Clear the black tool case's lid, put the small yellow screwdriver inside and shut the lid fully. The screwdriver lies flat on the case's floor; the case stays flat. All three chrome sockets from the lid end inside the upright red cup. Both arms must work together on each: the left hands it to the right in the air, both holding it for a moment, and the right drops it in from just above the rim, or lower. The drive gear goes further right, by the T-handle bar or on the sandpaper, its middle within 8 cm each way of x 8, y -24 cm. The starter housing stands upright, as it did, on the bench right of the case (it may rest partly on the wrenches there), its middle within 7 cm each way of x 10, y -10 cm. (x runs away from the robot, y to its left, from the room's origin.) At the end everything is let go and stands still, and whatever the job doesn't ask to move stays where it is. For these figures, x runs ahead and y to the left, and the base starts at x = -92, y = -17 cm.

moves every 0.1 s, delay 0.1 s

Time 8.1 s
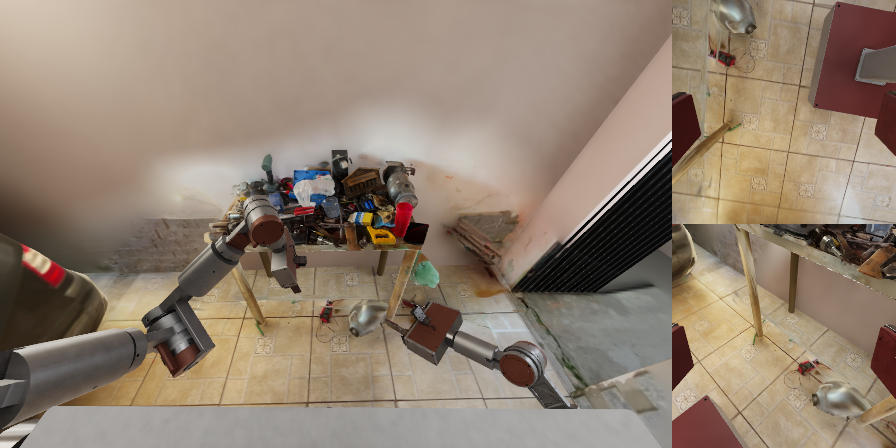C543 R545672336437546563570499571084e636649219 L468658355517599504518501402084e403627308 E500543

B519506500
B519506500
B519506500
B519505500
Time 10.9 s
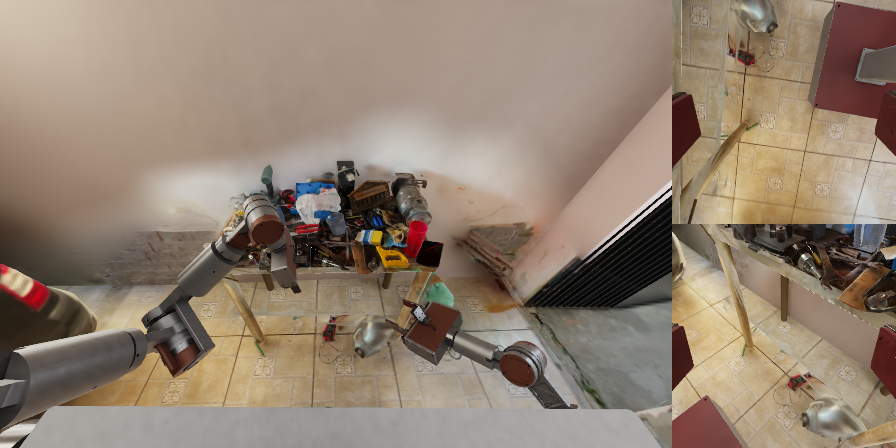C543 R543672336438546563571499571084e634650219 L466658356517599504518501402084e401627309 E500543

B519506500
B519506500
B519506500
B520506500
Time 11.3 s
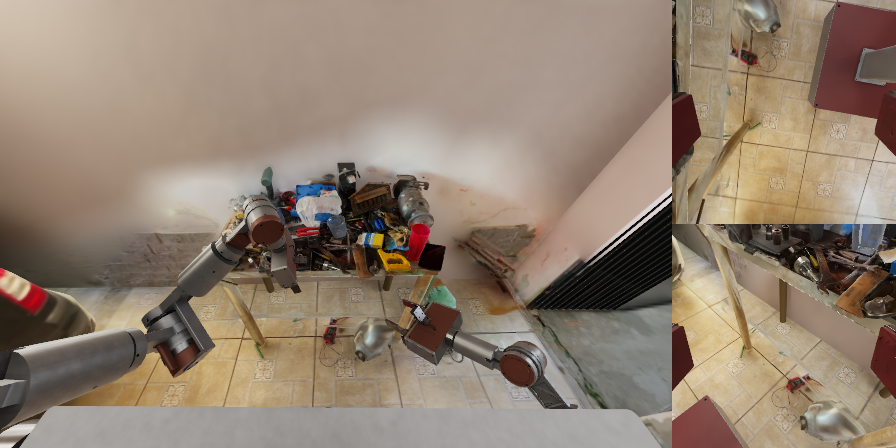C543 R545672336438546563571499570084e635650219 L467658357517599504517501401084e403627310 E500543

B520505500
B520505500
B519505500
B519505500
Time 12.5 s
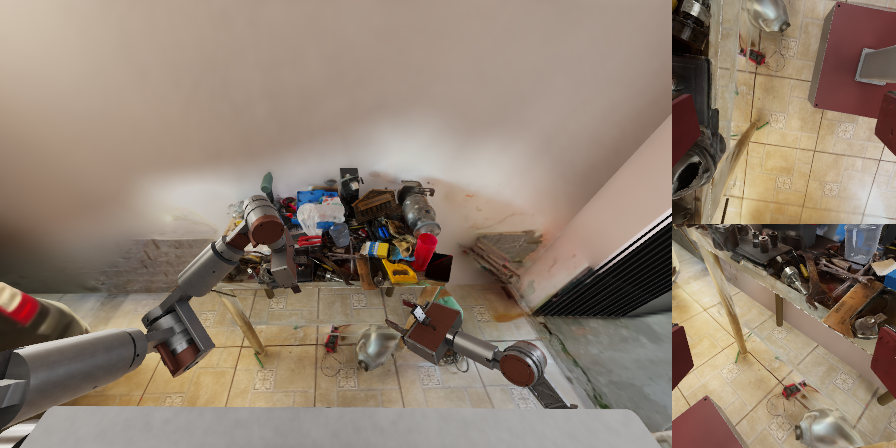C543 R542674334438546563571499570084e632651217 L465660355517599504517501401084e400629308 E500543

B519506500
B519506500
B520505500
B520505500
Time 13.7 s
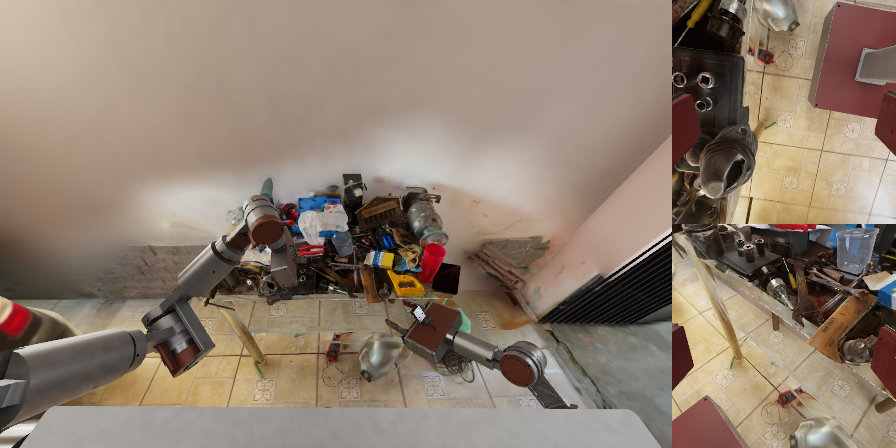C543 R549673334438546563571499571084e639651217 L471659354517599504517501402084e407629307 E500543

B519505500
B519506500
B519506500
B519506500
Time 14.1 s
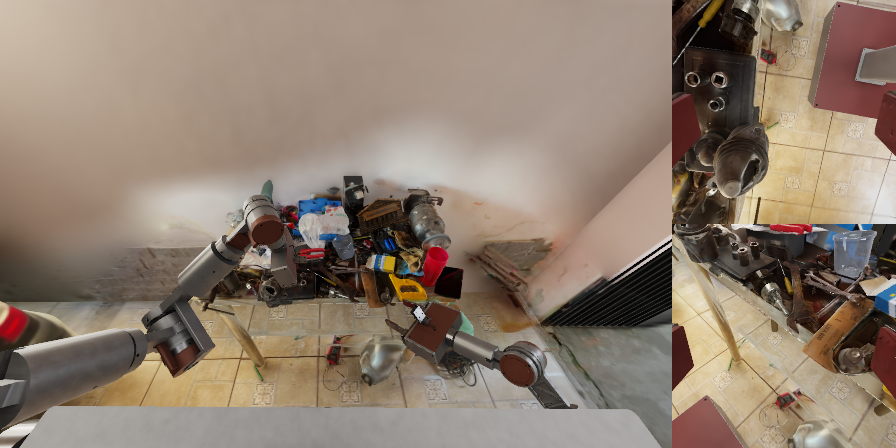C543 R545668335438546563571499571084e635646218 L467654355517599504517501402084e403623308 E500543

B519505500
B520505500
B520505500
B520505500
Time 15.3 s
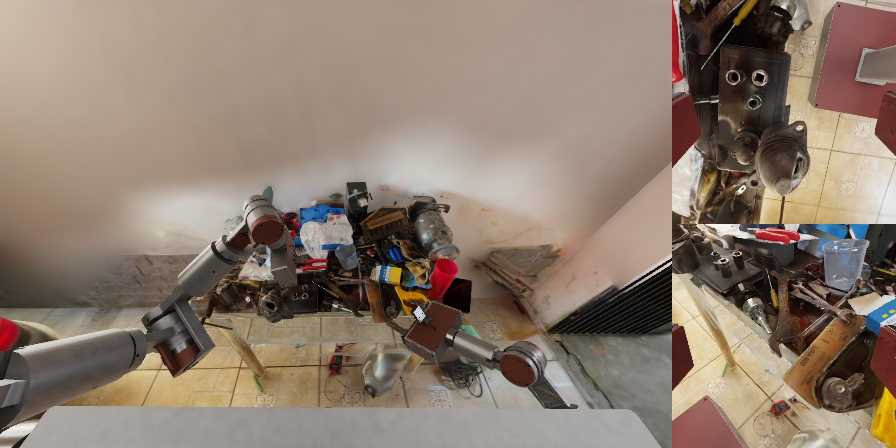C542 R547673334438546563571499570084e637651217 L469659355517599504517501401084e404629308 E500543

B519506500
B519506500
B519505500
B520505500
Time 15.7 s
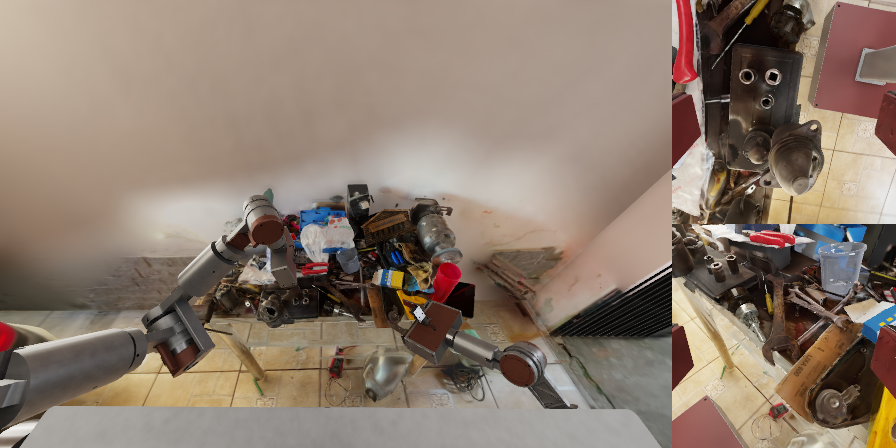C543 R546674334438546563571499571084e636651217 L468660354517599504517501401084e404629308 E500543

B520505500
B520505500
B515505500
B509504500
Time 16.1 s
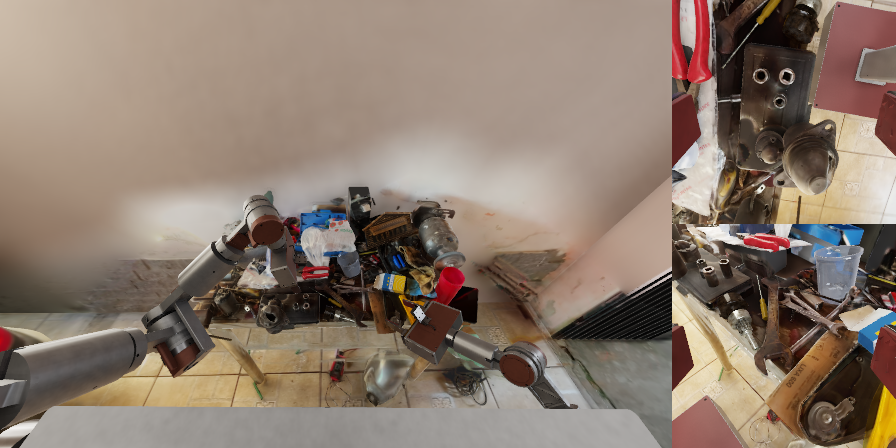C543 R544671334438546563571499571084e635649217 L467657354517599504517501402084e402627308 E500543

B505502500
hold
hold
hold
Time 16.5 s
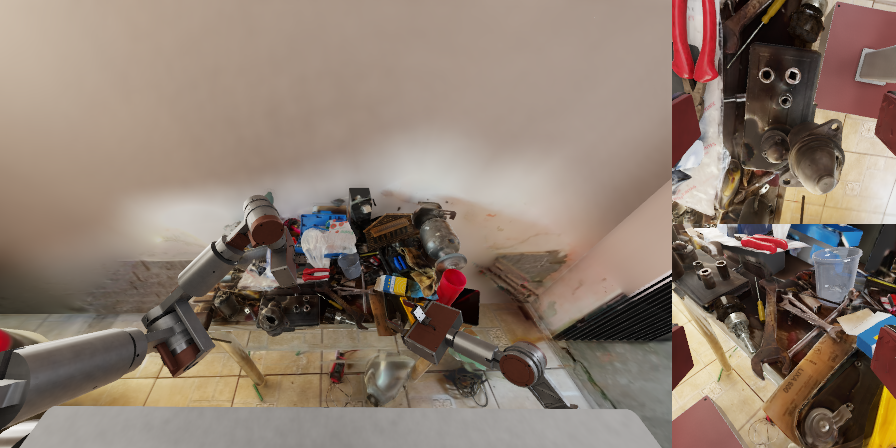C543 R546676334438546563571499571084e636653217 L468662354517599504517501401084e404631307 E500543

hold
L499524501500502502500e500506494
L493576501499507509500e500518483
L484613495498512515500e502525475
L482595491498512513500e502520478
L490542494499506506500e501509490
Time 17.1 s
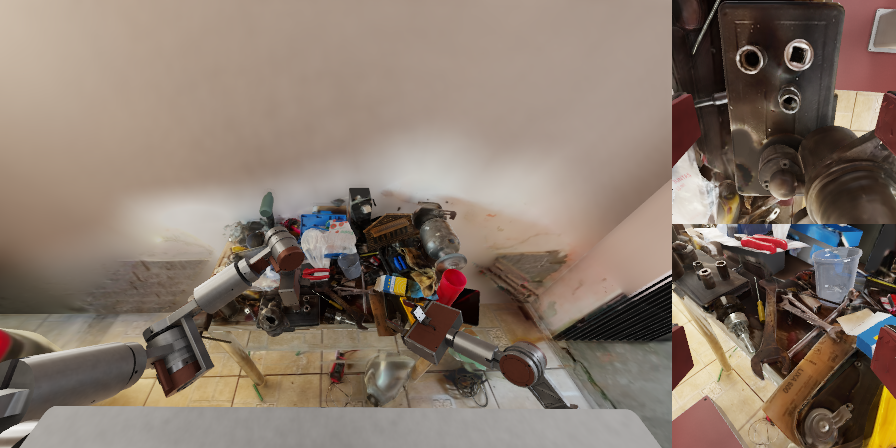C543 R546676334438546563571499571084e636653217 L465694353503600500504500400084e404637301 E500543

L498508499
hold
hold
hold
L499505501500500500460
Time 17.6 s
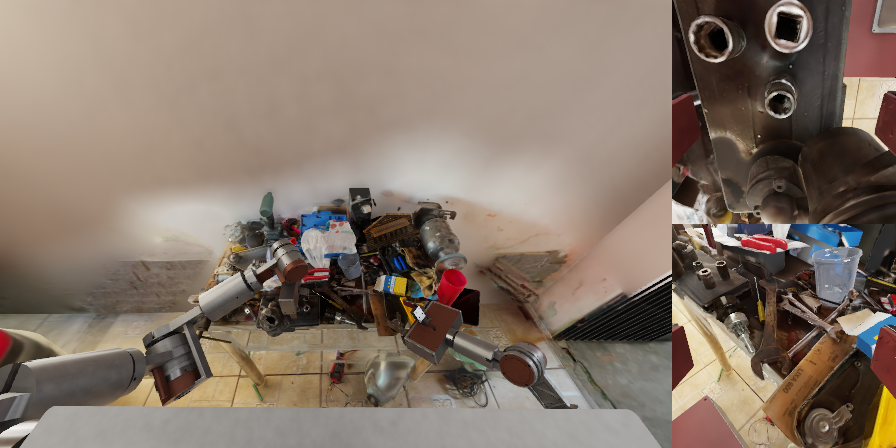C543 R546676334438546563571499571084e636653217 L463700352500600500501500400084e404639298 E500543

L499511502500500500460
L499511502500500500476
L499511501500500500492
L499513501
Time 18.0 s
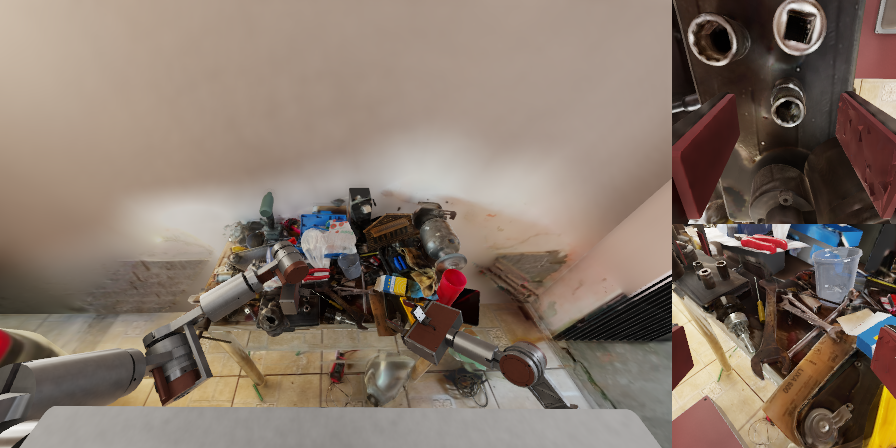C543 R546676334438546563571499571084e636653217 L463703353500600500501500400045e404640298 E500543

L500511501
L500509500
L500510500
L500506500500500500464
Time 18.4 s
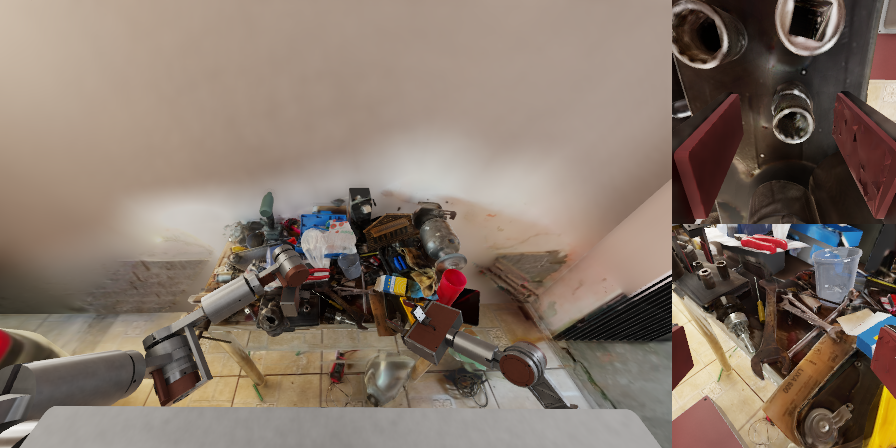C543 R546676334438546563571499571084e636653217 L462708354500600500501500400042e404640297 E500543

L500502500500500500464
L500500500500500500483
L500500500500500500487
L500500500500500500487
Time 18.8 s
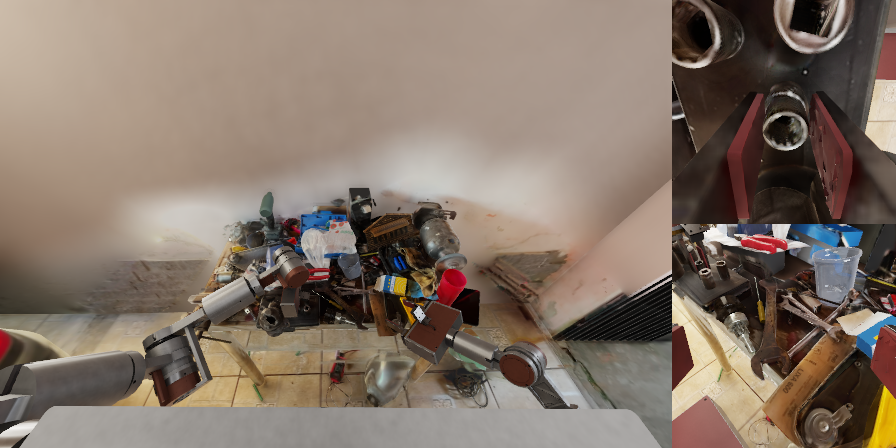C543 R546676334438546563571499571084e636653217 L462709354500600500501500400020e404640297 E500543

L500500500500500500487
L500495500
L501490500
L500488500
L500486500
L500486500
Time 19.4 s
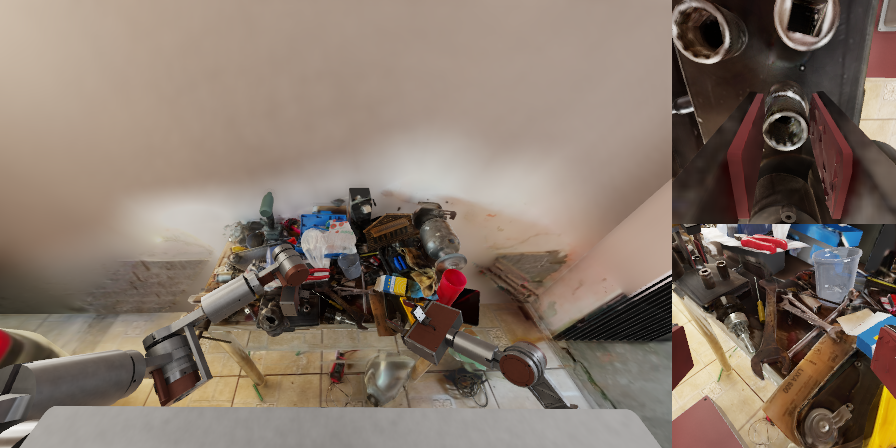C543 R546676334438546563571499571084e636653217 L462705353499600500501500400020e404640298 E500543

L500490500
L500490500
L500487500
L500489501
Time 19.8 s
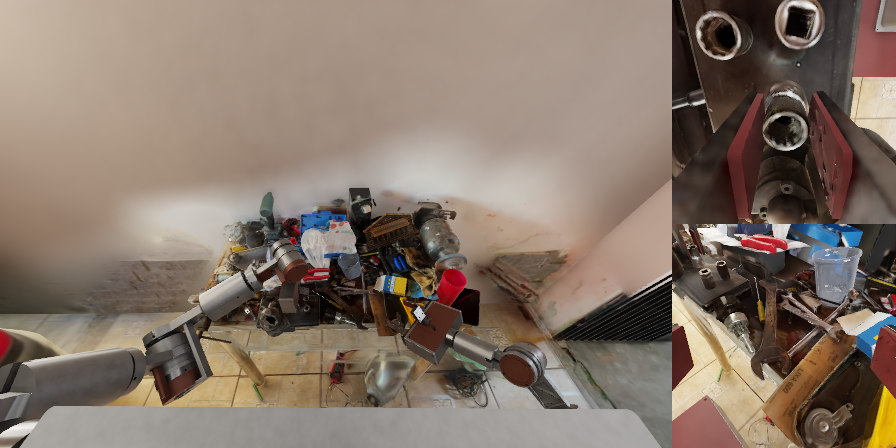C543 R546676334438546563571499571084e636653217 L462700353499600500501500400020e404639299 E500543

L500495501
hold
hold
hold
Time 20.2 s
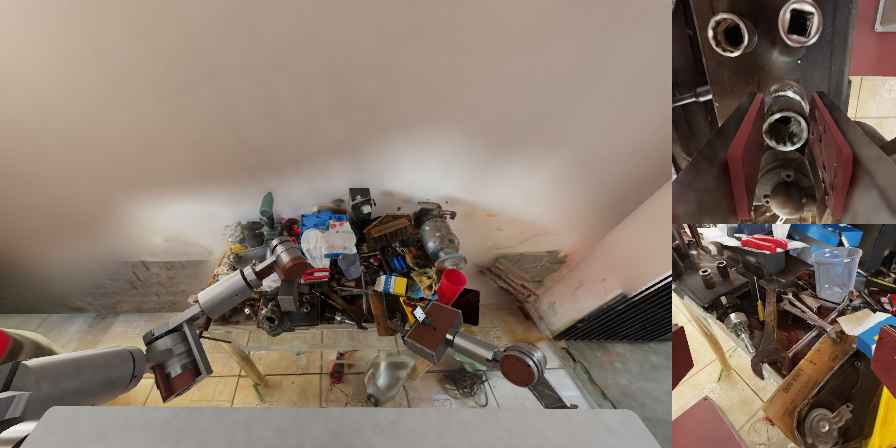C543 R546676334438546563571499571084e636653217 L462698354499600500501500400020e404638300 E500543

L507500501500501498490e501498502
L524497505499505494490e506492509
L544493511497509488490e512482519
L560487514496512484490e516474525
L567480516497512482490e519469527
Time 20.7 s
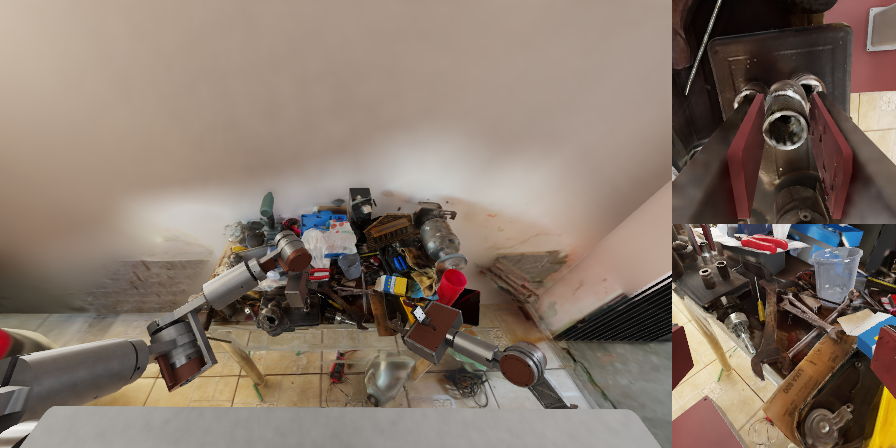C543 R546676334438546563571499571084e636653217 L475697356512599496491498400020e407633305 E500543

L567474517498510481490e519468526
L560472517499507482490e517469523
L547475515500505486490e513474517
L528483510500503492490e509483511
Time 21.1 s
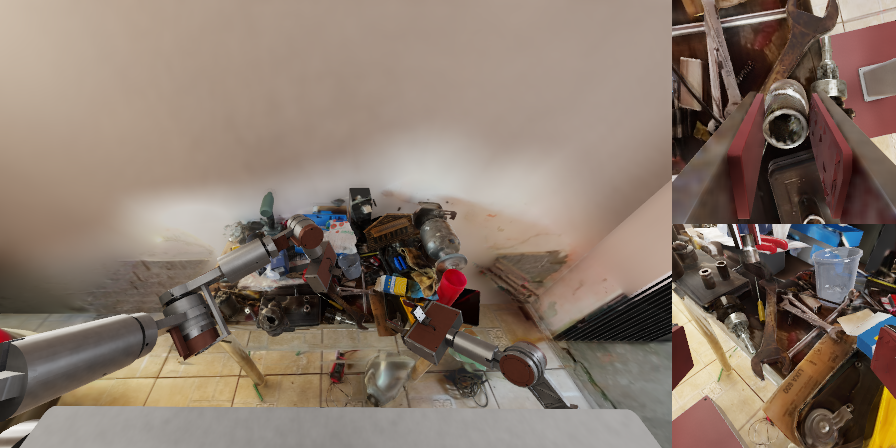C543 R546676334438546563571499571084e636653217 L501687363536593490477499403020e414622314 E500543

L511492504500501497490e503493504
L502498501
hold
hold
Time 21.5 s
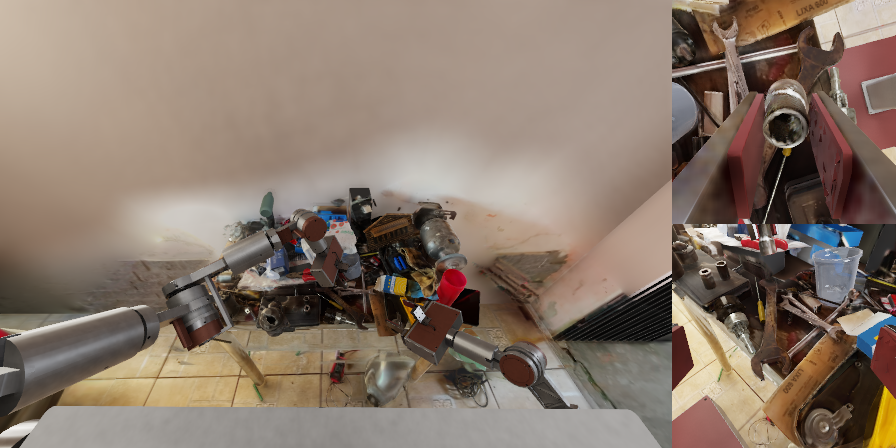C543 R546676334438546563571499571084e636653217 L506684364540591490475500403020e416618317 E500543

hold
R494503507e495503506
R477510523504499500500e482510521
R456515540508497500500e469516538
R439515548511495499500e459517551
R432512548512494497500e457513556
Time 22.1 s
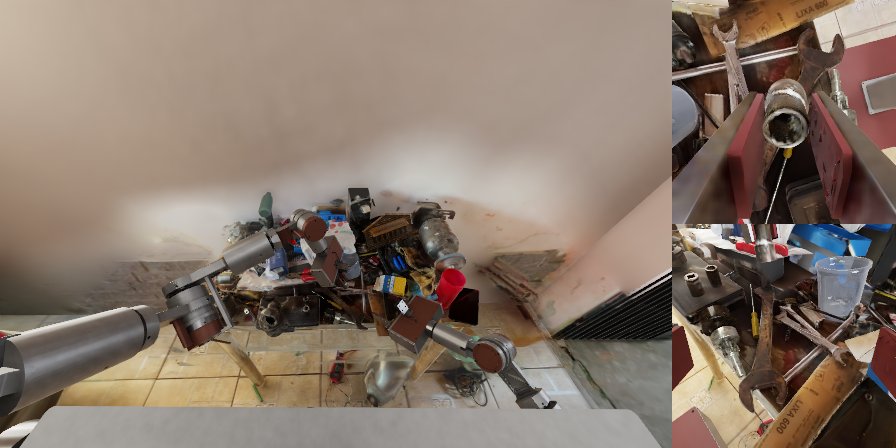C543 R534682345436543564569493572084e627657227 L506684364540591490475500403020e416618317 E500543

R439507539510494496500e462507550
R459502525507496497500e475503533
R484499509503498499500e491501512
R497500502
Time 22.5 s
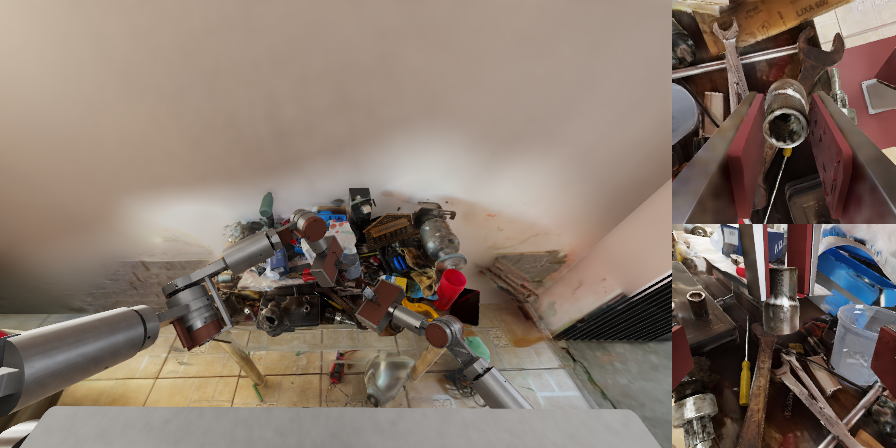C543 R513684359434537565563481575084e614661244 L506684364540591490475500403020e416618317 E500543

hold
hold
hold
hold
R496502504500500500461
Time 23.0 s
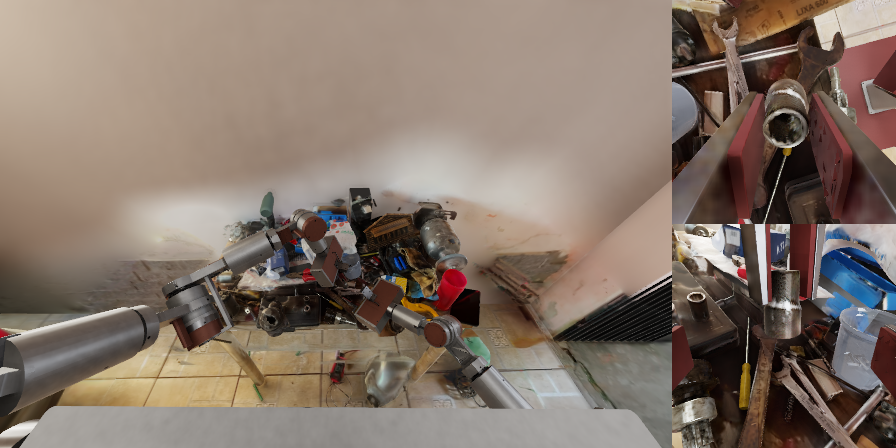C543 R513684359434537565563480575084e614661245 L506684364540591490475500403020e416618317 E500543

R491504508500500500461
R491503507501500500479
R492502507
R491504509
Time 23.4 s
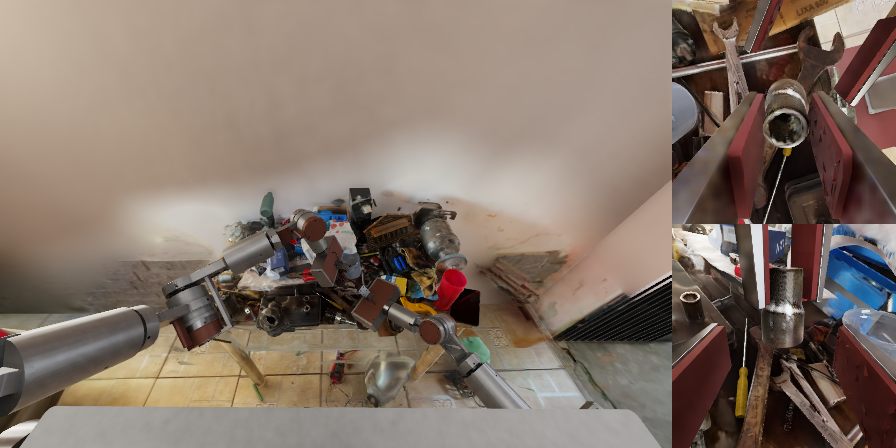C543 R511686361434537565563480575048e612661247 L506684364540591490475500403020e416618317 E500543

R491504508
R493503507
R493503507
R496501504500500500463
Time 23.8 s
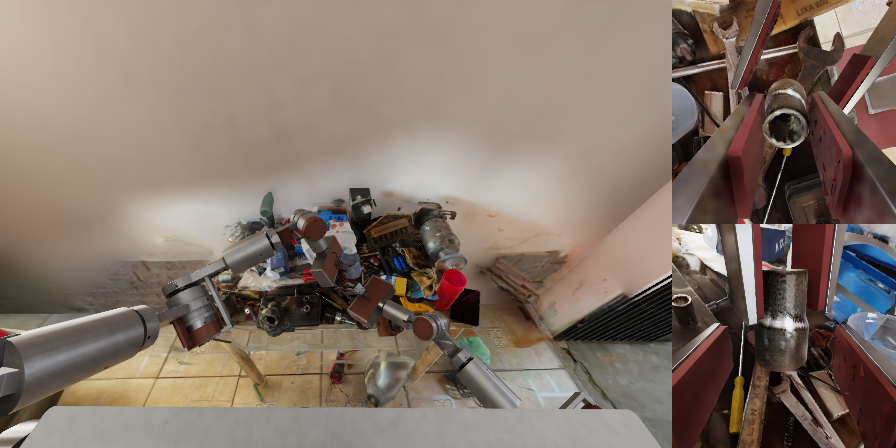C543 R507688365434537565563480575046e609660251 L506684364540591490475500403020e416618317 E500543

R499500501500500500463
R500500500500500500482
R500500500500500500487
R500500500500500500487
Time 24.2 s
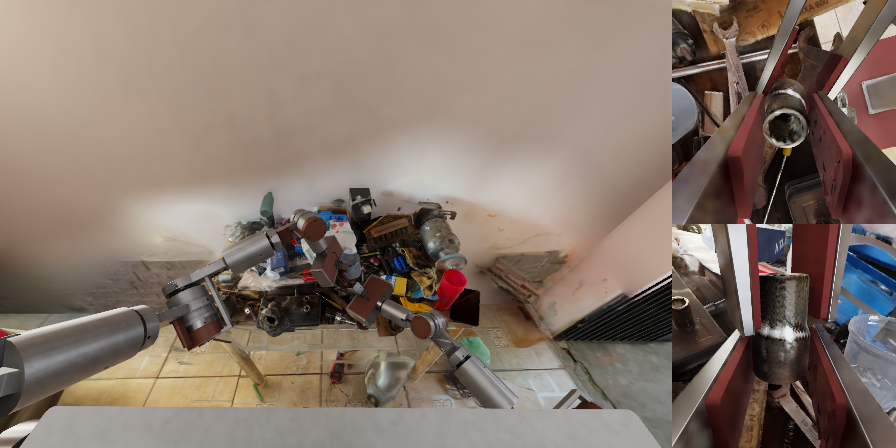C543 R507688365434537565563479575022e609660252 L506684364540591490475500403020e416618317 E500543

R500500500500500500487
hold
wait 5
L500500500500500500522
L500500500500500500522
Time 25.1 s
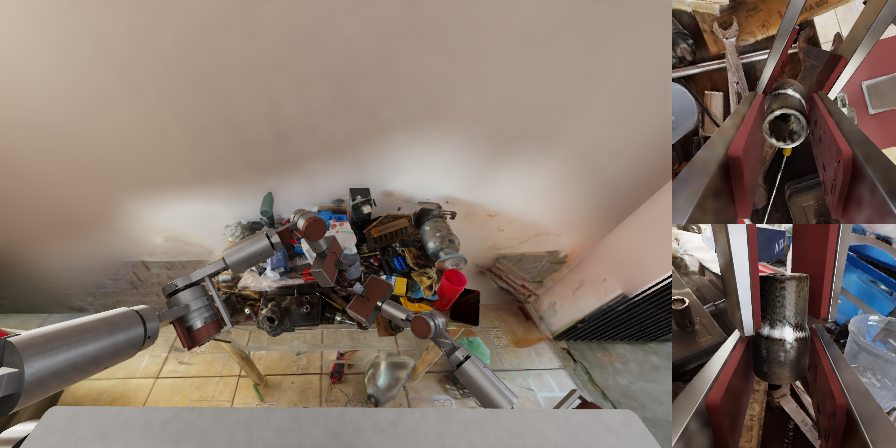C543 R507688365434537565563479575022e609660252 L506684364540591490475500403020e416618317 E500543

L500500500500500500511
hold
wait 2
R503496499 L498495500
R507492498 L495489501
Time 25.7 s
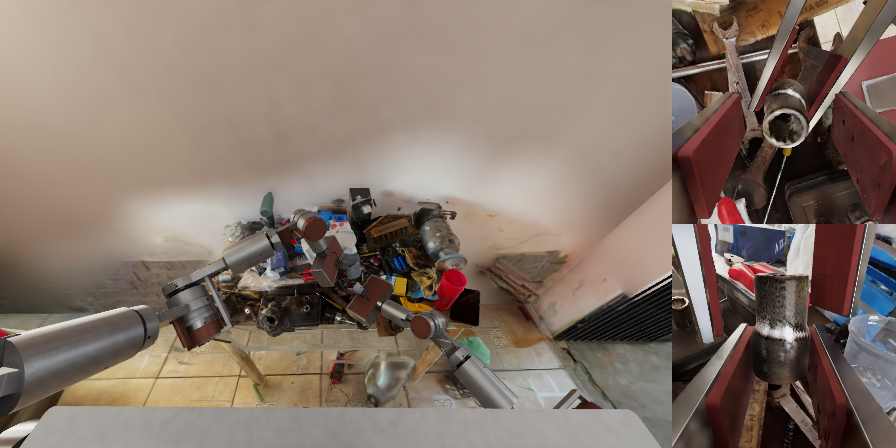C543 R506688365434537565562479575022e609660252 L506683364541591490475500403041e416617317 E500543

R509491498 L495488501
R509491498 L494488502
R509491498 L494488502
R509491498 L494488502
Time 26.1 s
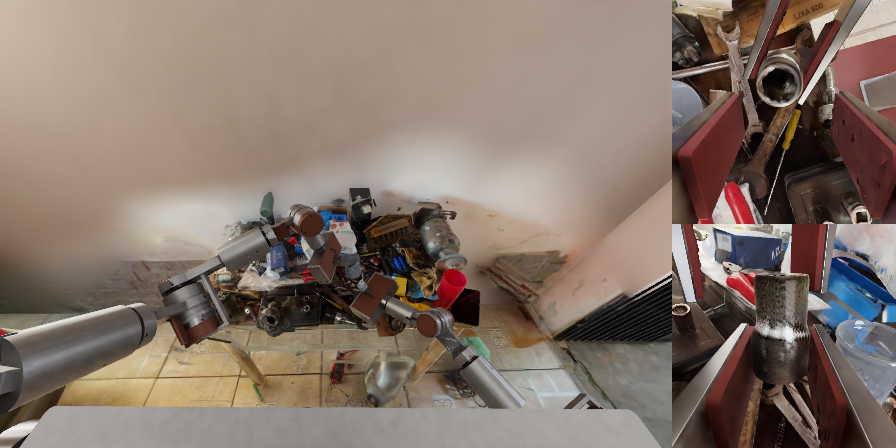C543 R510683365434537565562479575022e611660250 L504678364541591489474500403041e414616318 E500543

R508492498 L494488502
R505496499 L497494501
hold
hold
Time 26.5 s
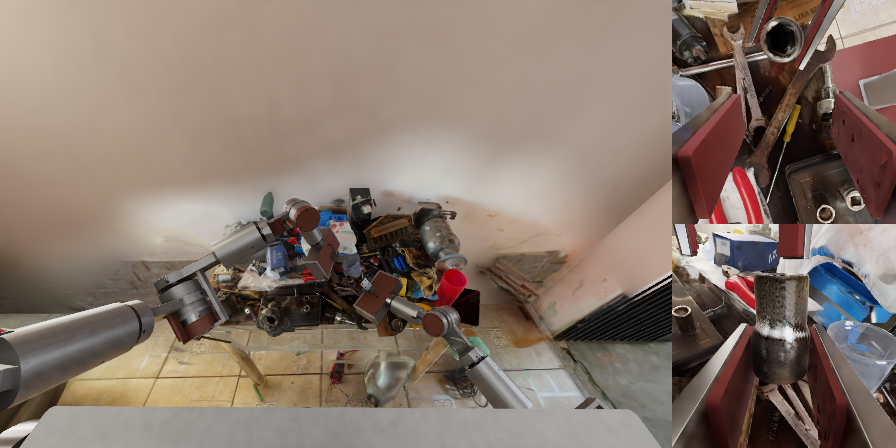C543 R512681364434537565562479575022e613660249 L503675365541591490474501403041e412615319 E500543

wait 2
R514502503498502500490e505500497
R551507509495506501490e523497489
R597510514493511503490e547492480
R633504514493514503490e565485472
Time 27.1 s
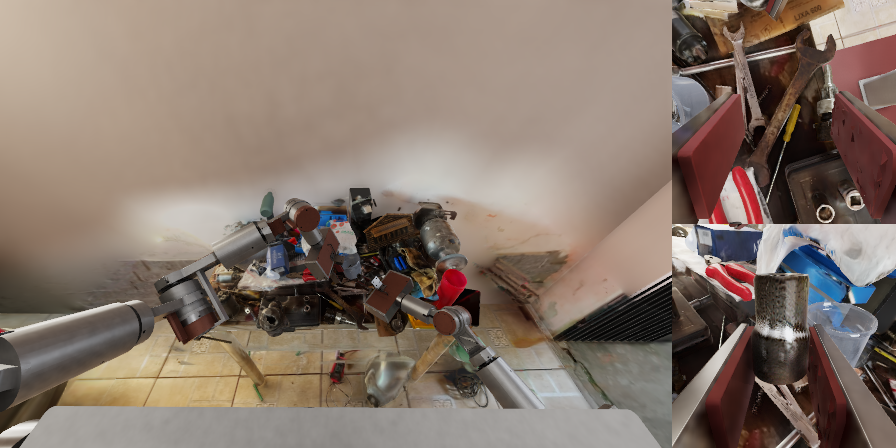C543 R527682367437539567568484572022e620659246 L503675365541591490474501403041e412615319 E500543

R649490510494515502490e572477468
R647474505497514502490e572469468
R625464499500510501490e562466472
R597462496501507500490e550468478
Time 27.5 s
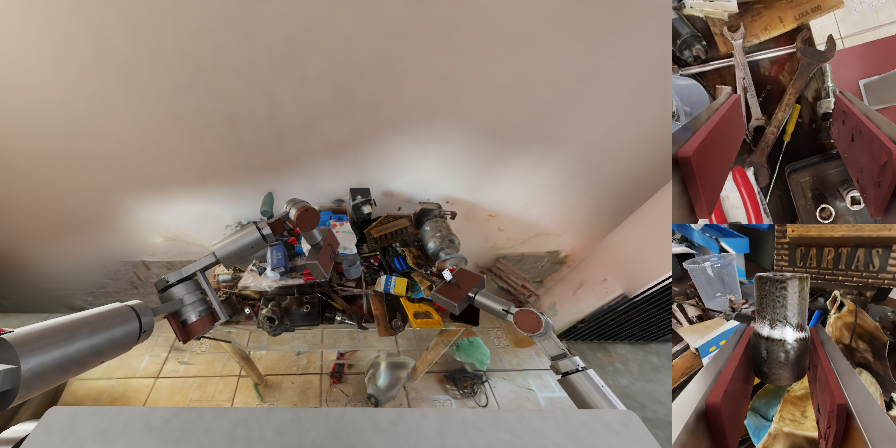C543 R586675370450541576581491558022e646650234 L503675365541591490474501403041e412615319 E500543

R557472497501504500490e530478487
R521489498e511491495
R504498499
hold
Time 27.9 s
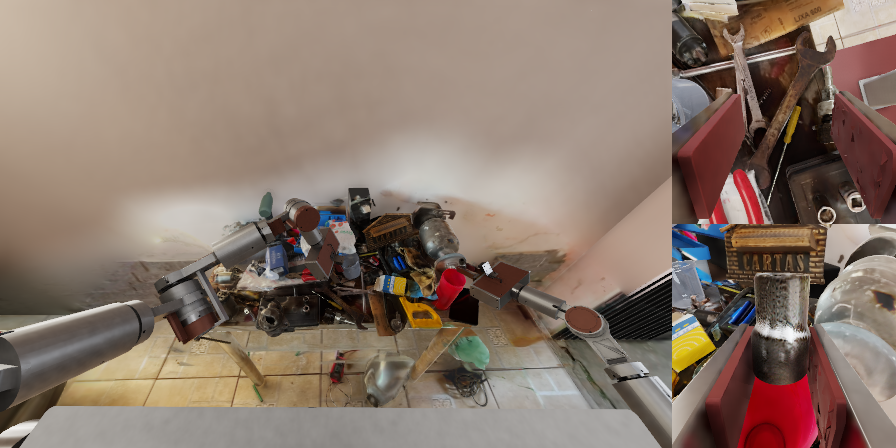C543 R607666369454540579584491553022e658641229 L503675365541591490474501403041e412615318 E500543

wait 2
L498502499501501501500e500502499
L491511496504506503500e499507495
L483521492506513506500e499514491
L476529489508518509500e500519487
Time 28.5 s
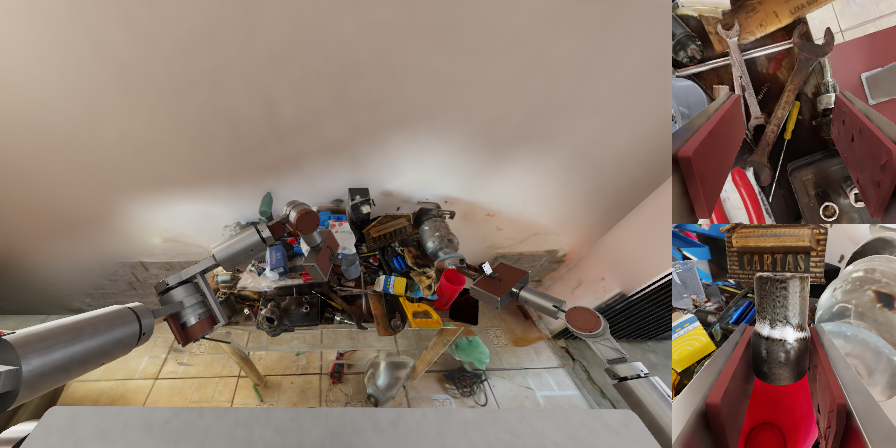C543 R607666369454540579584491553022e658641229 L500678364537592490468503405041e412618317 E500543

L471532486509521510500e499524483
L467532485509523511500e498526480
L466532484509524512500e499526478
L466528484508524512500e499525478
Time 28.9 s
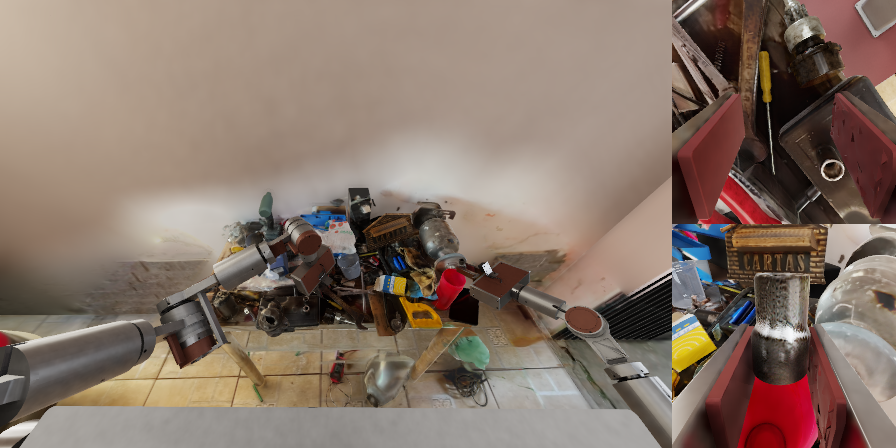C543 R607666369454540579584491553022e658641229 L489689359522597494442508419041e412626311 E500543

L469523485506522512500e500522479
L474519487504518510500e501518482
L480513489502513507500e499514485
L488508493501507505500e499509491
